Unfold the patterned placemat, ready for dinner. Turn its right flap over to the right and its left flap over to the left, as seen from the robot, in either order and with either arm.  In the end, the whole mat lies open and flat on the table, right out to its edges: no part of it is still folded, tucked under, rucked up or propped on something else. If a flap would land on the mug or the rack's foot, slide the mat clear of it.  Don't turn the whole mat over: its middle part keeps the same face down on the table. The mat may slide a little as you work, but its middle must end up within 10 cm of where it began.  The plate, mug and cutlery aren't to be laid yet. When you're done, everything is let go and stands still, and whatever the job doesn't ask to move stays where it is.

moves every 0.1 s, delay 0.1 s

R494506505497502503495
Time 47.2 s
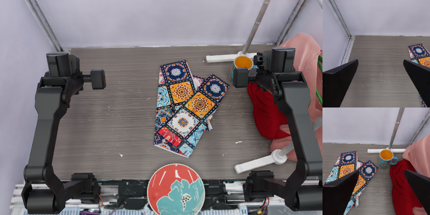C562 R568674377502563577600497499086 L420672373496562578600504502086

R487512511493504506495
R477522517488507510487
R471528520486509512493
R466535520484510512485
R464536518484511510495
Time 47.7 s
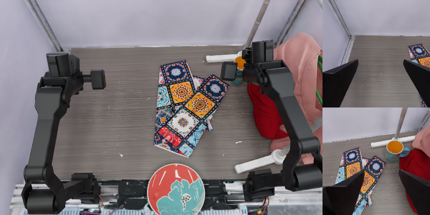C562 R556686384500578563598511486066 L420672373496562578600504502086

R460539515484513508482
R458542513483514507494
R458545509484515505482
R458546505485515503500
R457547501486515500489
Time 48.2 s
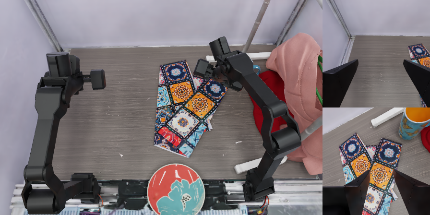C562 R535707389504592538590513459030 L420672373496562578600504502086

R457548497487515498500
R459548493489515496500
R461549490490515495500
R468542488493513495500
R475535488495511495500
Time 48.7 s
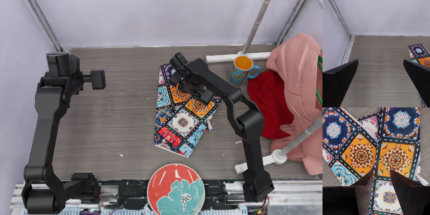C562 R514731384517597517577497437031 L420672373496562578600504502086

R484523492497507496500
R489515495498505498500
R495507498
R499502500
hold
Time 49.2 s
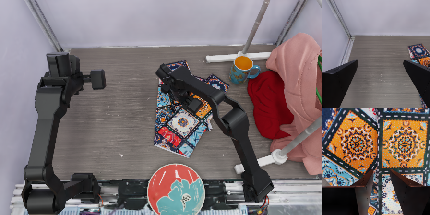C562 R510738381522597513573492432031 L420672373496562578600504502086

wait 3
R499502500
R497503499
R497504499
R497504499
R499503500
R499503499
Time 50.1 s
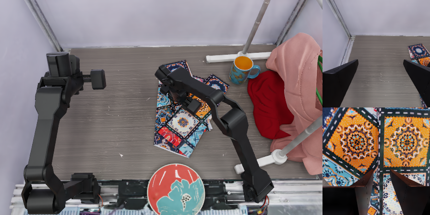C562 R508740381522597513573492432031 L420672373496562578600504502086

R498503499
R498504499
R497503500
R499504500
R500504501
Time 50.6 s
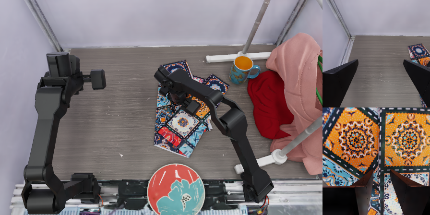C562 R508741381522597513573492432031 L420672373496562578600504502086

R501504501
R501504501
R501504501
R501504501
R501504501
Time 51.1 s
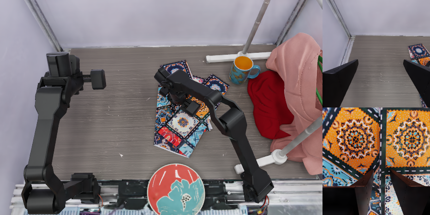C562 R508744381522597513572493431031 L420672373496562578600504502086

R501504501
R502505500
R500500500
R500500500
hold
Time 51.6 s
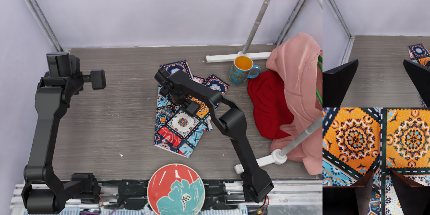C562 R508744381522597513572493431031 L420672373496562578600504502086

hold
R501502500500500500469
R501503500500500500469
R501503500500500500483
R500502499500500500495
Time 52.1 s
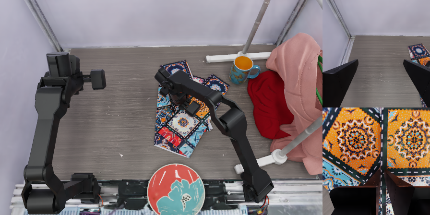C562 R508744381522597514572494431006 L420672373496562578600504502086

R500502500500500500495
R501502500499500500495
R501502500
R500502500
R501502500
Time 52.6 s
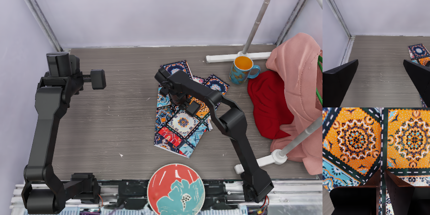C562 R508744381522597514573493432006 L420672373496562578600504502086

R501502500
R495498503502500502495
R490494506503500505495
R482488511505500509495
R476481514508500513495
R475474514510500515495
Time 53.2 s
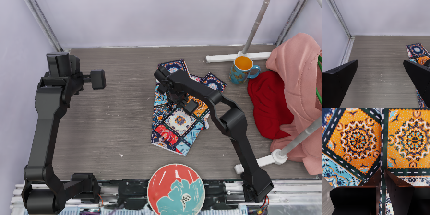C562 R502740385511597520573505432005 L420672373496562578600504502086

R477471512510500516495
R492467502509500515495
R506463491508500514495
R520467481506500510495
R526472477504499506495
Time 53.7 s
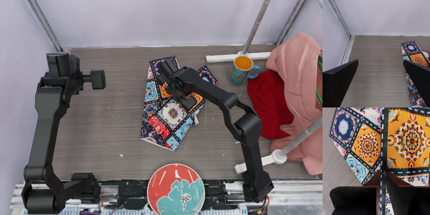C562 R500724384488593534568532434005 L420672373496562578600504502086

R529480474502499503495
R530483472
R532490471
R534496470501499501495
R534506472
